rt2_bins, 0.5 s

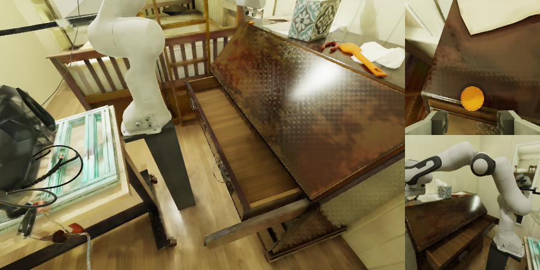R 646 372 568, 22 7 -97, 20 -98 -2, 47. Camera 64 -644 772, 15 70 -70, 95 -30 -9

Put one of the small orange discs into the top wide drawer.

0 131 129 115 128 128 127 98
